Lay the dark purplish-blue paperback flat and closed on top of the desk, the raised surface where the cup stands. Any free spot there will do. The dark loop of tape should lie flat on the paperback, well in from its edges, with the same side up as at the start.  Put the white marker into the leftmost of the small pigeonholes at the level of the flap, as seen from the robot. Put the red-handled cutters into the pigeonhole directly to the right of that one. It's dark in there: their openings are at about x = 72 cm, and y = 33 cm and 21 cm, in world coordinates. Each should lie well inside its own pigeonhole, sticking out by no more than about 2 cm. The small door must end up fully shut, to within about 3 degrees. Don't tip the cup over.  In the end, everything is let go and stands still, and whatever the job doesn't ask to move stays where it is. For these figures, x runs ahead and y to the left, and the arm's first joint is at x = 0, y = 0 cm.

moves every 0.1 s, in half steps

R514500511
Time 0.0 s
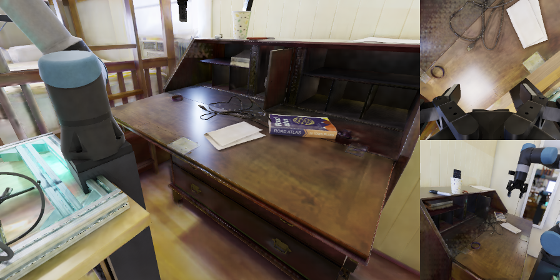C528 R481494425500600502508502400085

R525500522499500502500
R558500547498498507500
R585500573497496511500
R617500598496496516500
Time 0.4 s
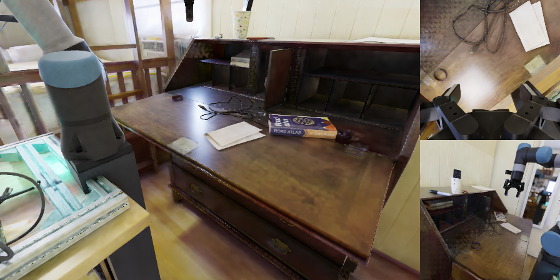C528 R487493430498600501509501400085

R640500618498496520500
R654500631498494520494
R663502639496494522494
R666502642496494522492
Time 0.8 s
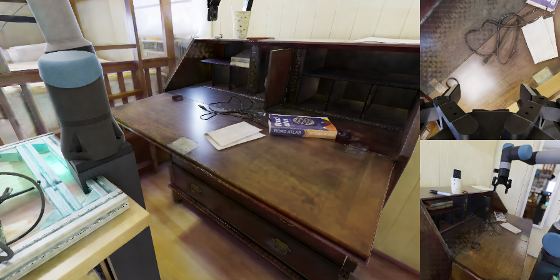C528 R505493445491600500511501401083

R667504644496494522490
R667504644496494522493
R667504644496494522495
R665506646496494522494
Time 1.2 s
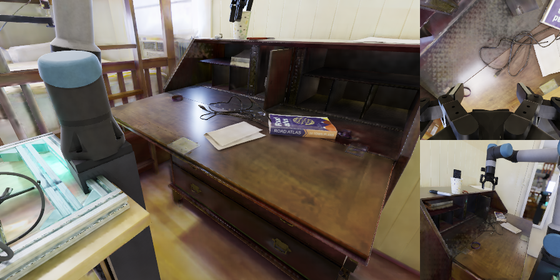C528 R526492462482598498514501401075

R664506649496494522500
R649510654495496518500
R633512656496496516500
R604514644497498511500
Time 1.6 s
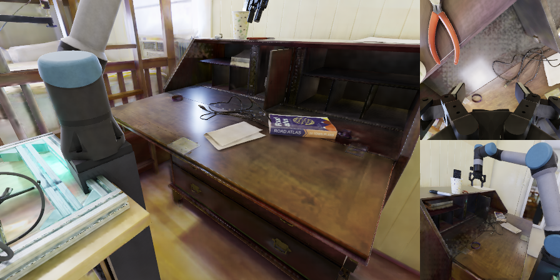C528 R543492478475597496515500401072

R581516628498498507500
R553516599
R535514573
R518512547
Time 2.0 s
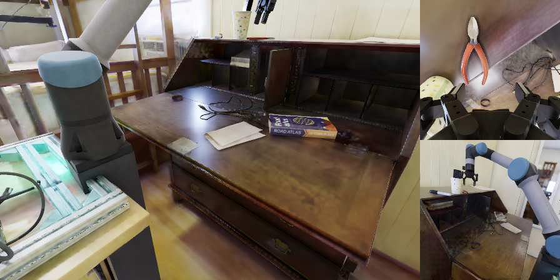C528 R553493493473596496516500401072

R508510527
R502508514
R500506506
R499506504
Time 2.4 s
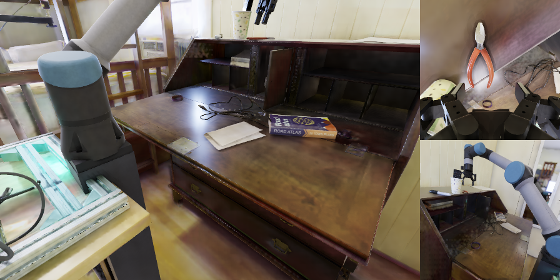C528 R554493495473596496516500401072

R497506503
R497504503
R496504501
hold
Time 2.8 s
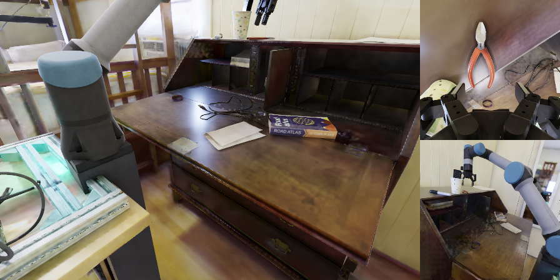C528 R554494495473596495516500401072

hold
hold
hold
hold
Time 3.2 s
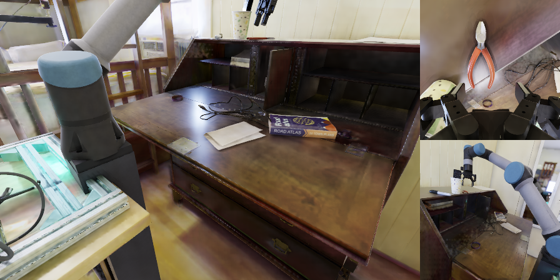C528 R554495495472596495516500401072

hold
R502496499
R502494499
R502494499
R500512506500504500500
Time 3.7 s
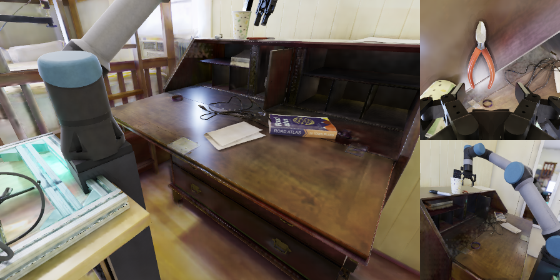C528 R554494496472596495516500401072

R500532513500506500500
R498550520500508500500
R497562524500508500500
R497560524500506500500
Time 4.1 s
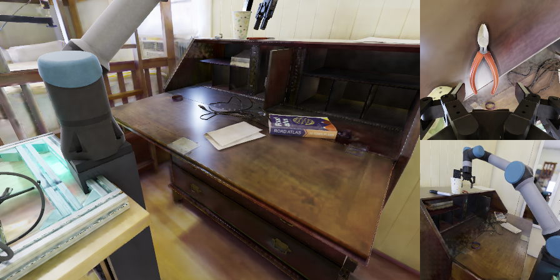C528 R554499497472596496513500401072

R496556522
R496540516
R497528511
R498516507
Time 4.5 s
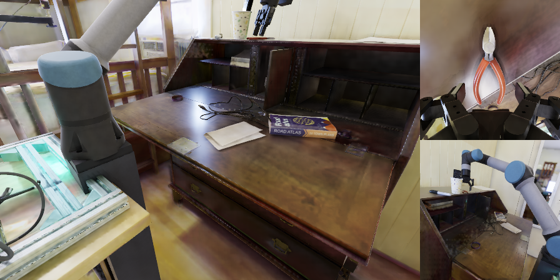C528 R554505499472596496512500401072

R497508503
R497506503500500500460
R496504501500500500460
R498502501500500500460
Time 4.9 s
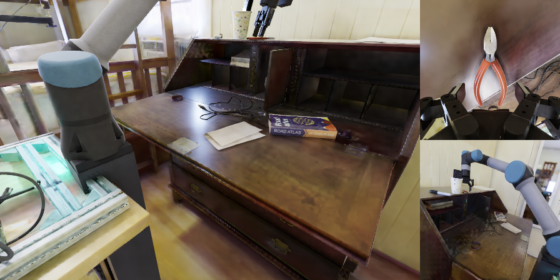C528 R554505500472596496512500401067

hold
R500500500500500500460
R500500500500500500460
R500496500500500500460
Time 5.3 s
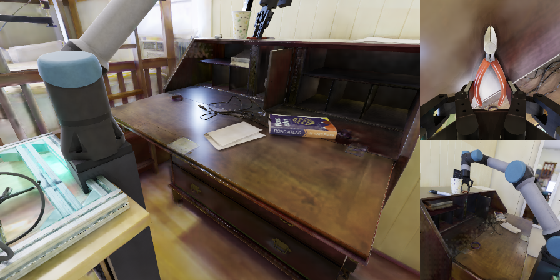C528 R554505500472596496512500401046

R500496500500500500460
R502496499500500500460
hold
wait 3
R505500496500492500490
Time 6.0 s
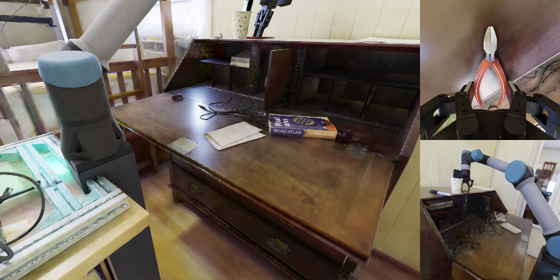C528 R553505500472596497512500401046

R508500491500482500490
R513502481500458500490
R519504471500438500490
R524504463500420500490
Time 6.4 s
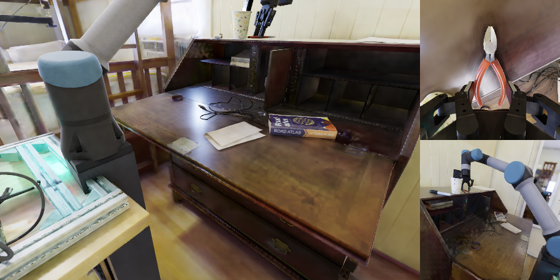C528 R555504498473596493526500403046

R529506458500408500490
R528506460498410501490
R526506463498416501490
R520506471498432501490
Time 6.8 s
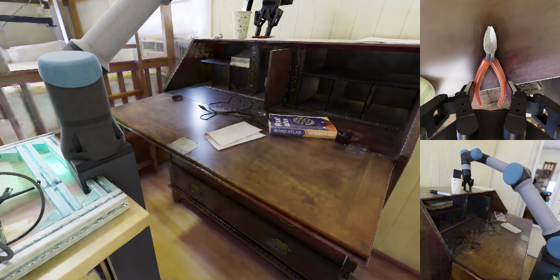C528 R558504493478596484559500419046

R516506478498448501490
R511506486498466501490
R508506491498480501490
R505506494498488501517
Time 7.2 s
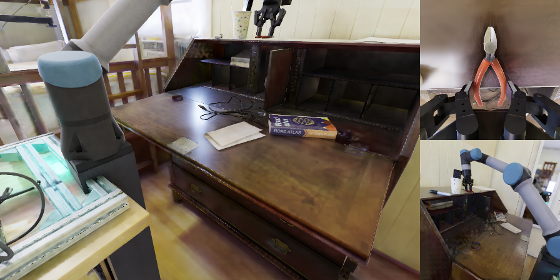C528 R559504491481596481571500430046

R503506497498494501517
R501506498503496497517
R499508498508498493517
R497506497518500484517
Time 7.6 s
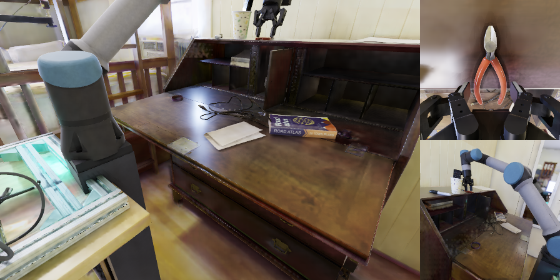C528 R560505491482597481573500432061

R496504495530500474505
R495502491543500462500
R492502488552500451500
R490500486562500444500
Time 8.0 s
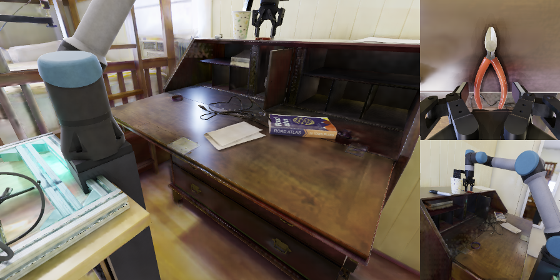C528 R560505491496600496573500432063

R487500485567502438500
R487498483570502435500
R484498482572502434500
R484496482570500435500
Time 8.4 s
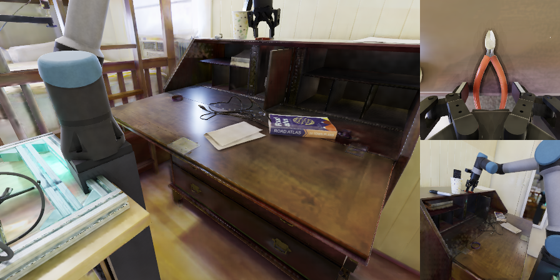C528 R559506490522594525573501432063

R484496482566500436500
R484494482560500444500
R485494484552500451500
R484494482546500457500
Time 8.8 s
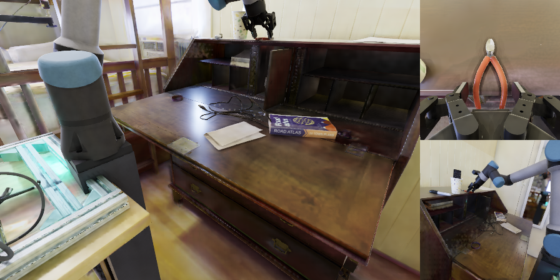C528 R558505489543577547573500432063

R484496482541500463500
R485498484533500469500
R487498485526500475500
R490500488516500485500
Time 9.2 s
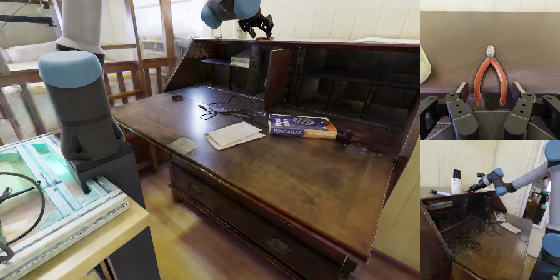C528 R556505487552564557574500432063

R493502492510500493500
R496504493505502496500
R498506494
R498506494502502499460
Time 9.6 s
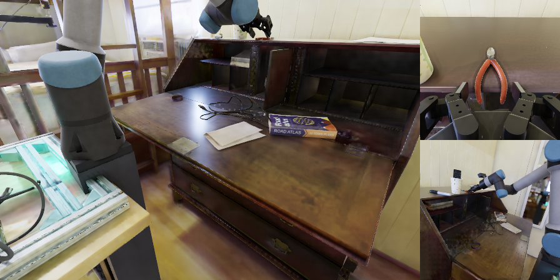C528 R555504487555559559574500432063

R500508494501500502460
R501506496501500502460
R501504498
R500502500500500500460
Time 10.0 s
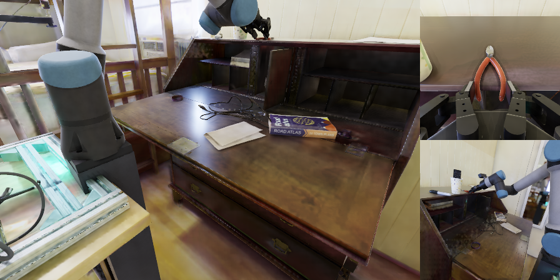C528 R555505486555559560573500432044

R500502500500500500460
R498502501500500500460
R495486497498500501460
R492472494
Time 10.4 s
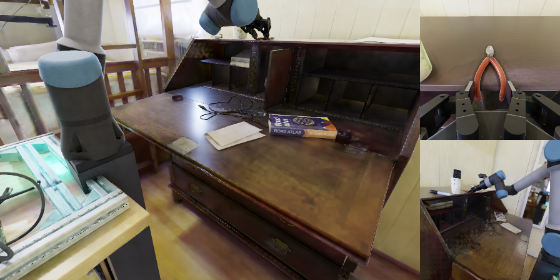C528 R555505486555559560573501432044

R472462483
R453452475
R411456460
R376462448
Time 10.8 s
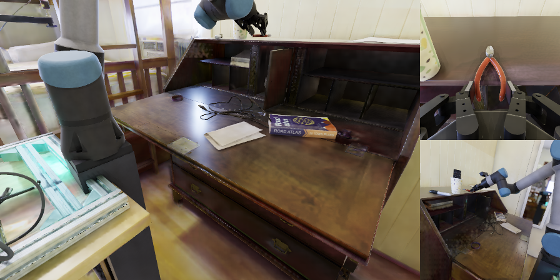C528 R550501483554560559573501432044

R340472435
R318478430
R307502443
R305526457
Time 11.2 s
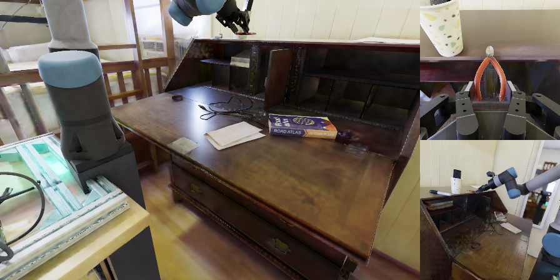C528 R530500475554560559573501432044

R330570497
R355608533
R381636563
R397654581
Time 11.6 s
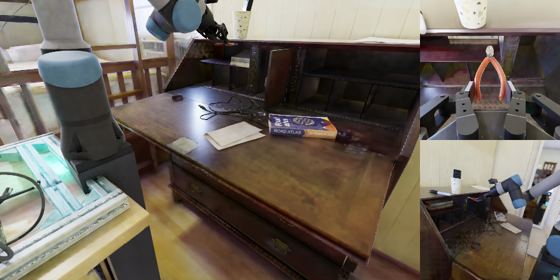C528 R512512478554560559573500432044

R406664591
R410670596
R413674599
R413676599
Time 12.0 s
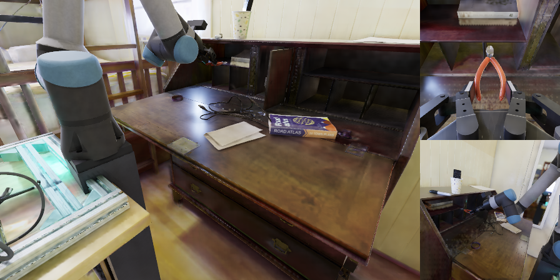C528 R502530487554560559573500432044

R424668602
R436662605
R468632602
R498606597
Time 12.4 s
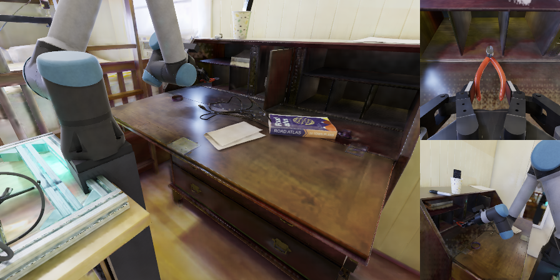C528 R494553500554560558573500432044

R516572581
R527546567
R522524546
R516510531
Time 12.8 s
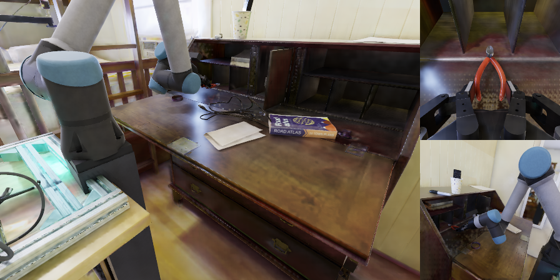C528 R496561508554560559573500432044

R508502519
R504496513
R503494510
R502494508
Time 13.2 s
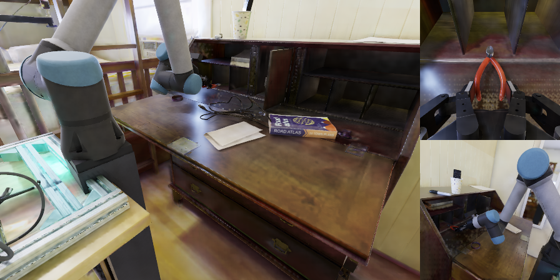C528 R497561510554560559573500432044

R500494506
R499496504
hold
hold
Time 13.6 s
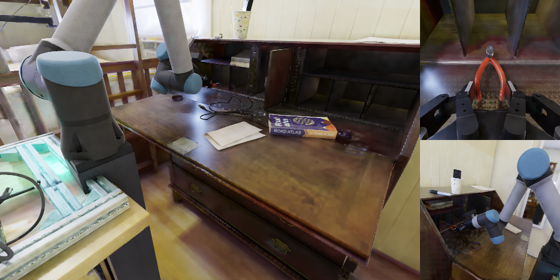C528 R497560510555559559573500432044

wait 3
R511502509
R523504520
R545508545
R566514566
R581516582
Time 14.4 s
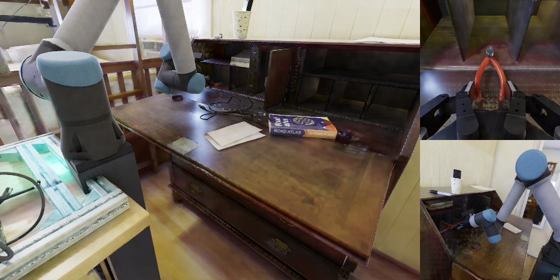C528 R500561514555559559573500432044

R593520593
R587518587
R580518578
R568516565
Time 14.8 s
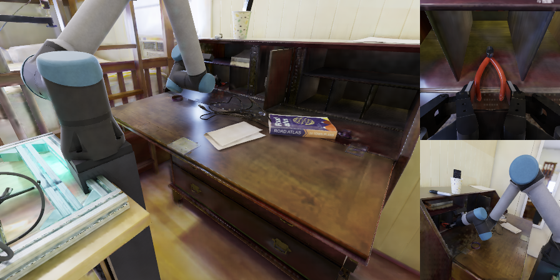C528 R511563526555559559573500432044

R559516555
R547514546
R541514538
R529512527500500500514
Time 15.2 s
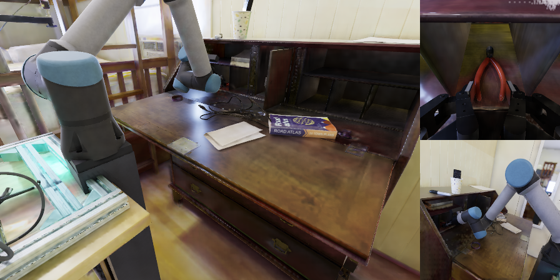C528 R517565532555559559573500432044

R520508517500500500510
R513506509500500500510
R507504504500500500510
R506504500501500502510
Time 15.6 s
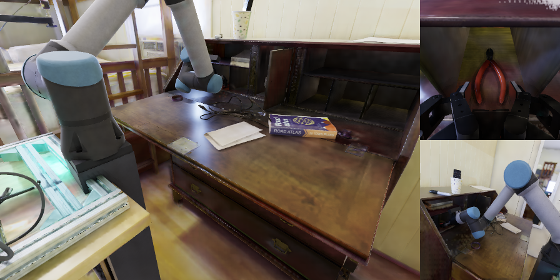C528 R518565533555559559573500432055

R504502499
R504502499
hold
hold
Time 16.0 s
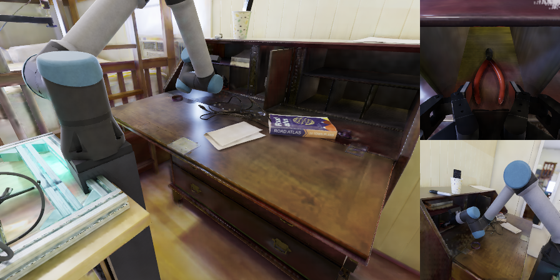C528 R519565533555559559573501432054

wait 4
R489490491
R479482479
R463468461
R448454447
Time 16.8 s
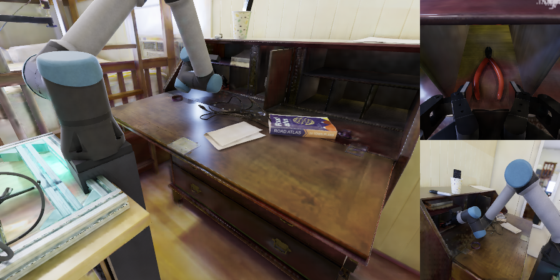C528 R517564531554559559573501432054

R444434412499500498504
R441420382498500501500
R459410350496500501512
R478406325497500503512
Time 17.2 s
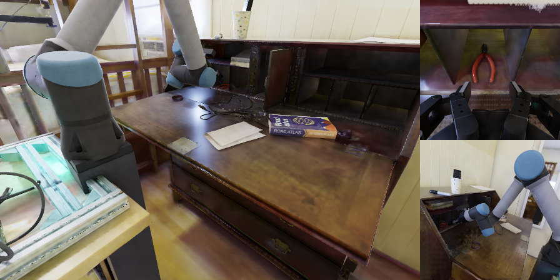C528 R511556518554560559573501432057

R494406307495500504518
R504406300495500504517
R515410295495498504521
R523416292495494504517
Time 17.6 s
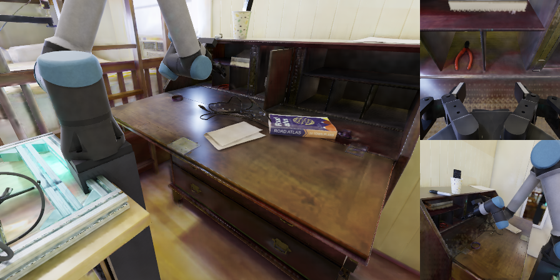C528 R512545495553562557573501432072

R542428295495490504515
R558440297497484503511
R581458304499478502506
R597472310498472501500
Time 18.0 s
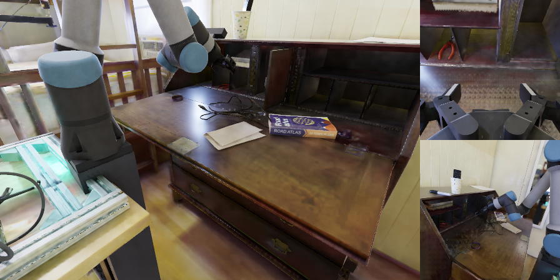C528 R519538471548565559577501436084

R614482317500470500500
R626488324500472500500
R638492329502478499500
R646494335502484499500
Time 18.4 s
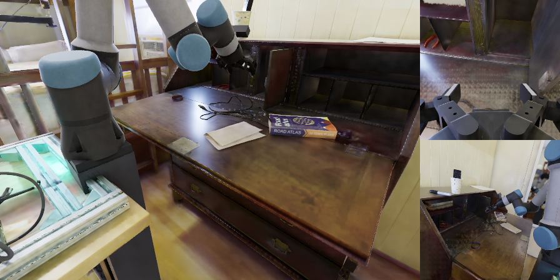C528 R532537452541565563583501445085

R654494339501490498500
R659494341501494498500
R664496371
R667498402
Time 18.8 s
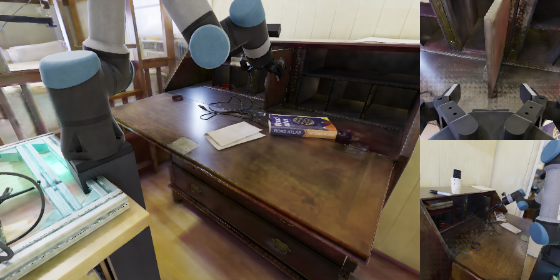C528 R553536431539565565586501448085

R647498460
R626500510
R594500534
R568500544
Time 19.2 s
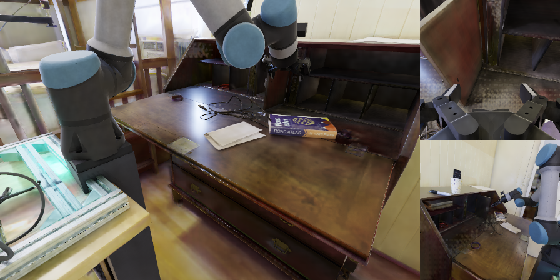C528 R569536429539564566586501448085

R543500537
R525500526
R513500515
R505502509
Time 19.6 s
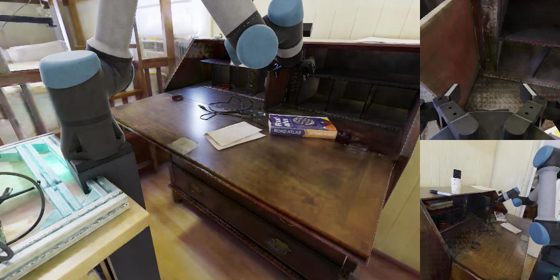C528 R573536432539564566586501448085

R502502506
hold
hold
hold
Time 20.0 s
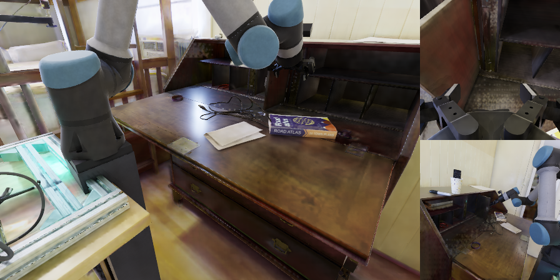C528 R574536433539565566586500449085

R488500508
R478500517500502500500
R466500531500506500500
R455500545500508500500
R446498569500512500500
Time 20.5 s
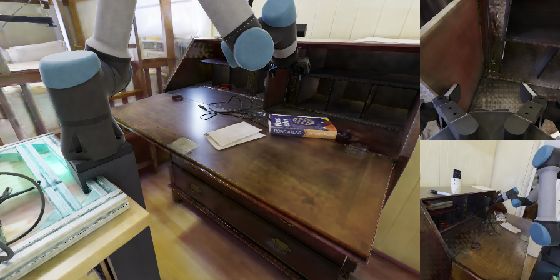C528 R570537437540565565585500447085

R435496589500516500500
R437496611500520500500
R442496626500524500500
R459496636502526499500
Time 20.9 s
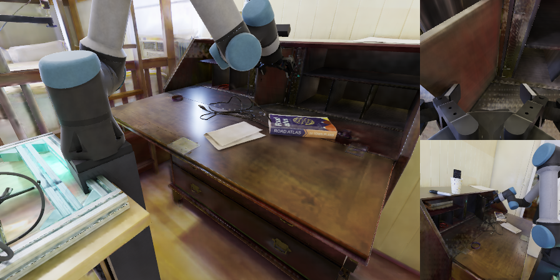C528 R564536449545565561581500441085

R476498643502526499500
R494500633502524499500
R510498622502522499500
R517498599500518500500
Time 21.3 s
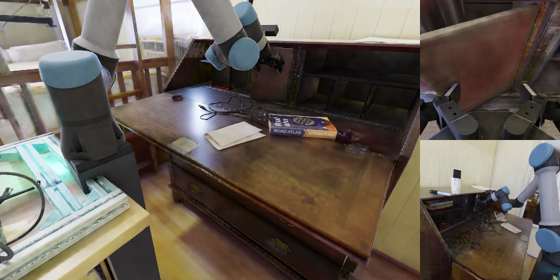C528 R562536465551564557574500433085

R520498580500514500500
R524500564500512500500
R527500555500510500500
R527500546501508502500
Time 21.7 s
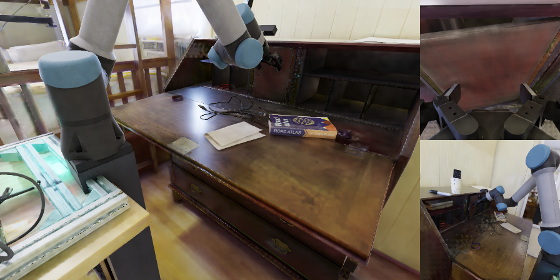C528 R565536473554564554571500429085

R525500541501508502500
R519502528
R512502517
R507502508
